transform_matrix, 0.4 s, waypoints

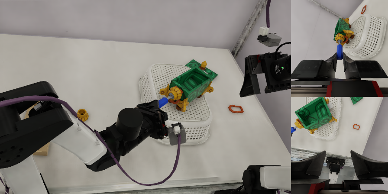R 219 -300 267, 56 10 -82, 18 -98 0, 90. L 235 -31 170, 62 -78 -3, -38 -27 -89, 21. Camera -249 190 731, 66 -24 -71, -15 -97 19
right matrix: 0.806 0.182 0.564 0.219 0.149 -0.983 0.105 -0.300 0.573 0.000 -0.819 0.267; gripper: 0.090
left matrix: -0.685 -0.377 0.623 0.235 -0.561 -0.272 -0.781 -0.031 0.465 -0.885 -0.025 0.170; gripper: 0.021

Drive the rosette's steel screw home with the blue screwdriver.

right matrix: 0.806 0.182 0.563 0.219 0.149 -0.983 0.106 -0.300 0.573 -0.001 -0.820 0.266; gripper: 0.091
left matrix: -0.778 0.003 0.628 0.235 -0.628 -0.015 -0.778 -0.031 0.007 -1.000 0.014 0.177; gripper: 0.000
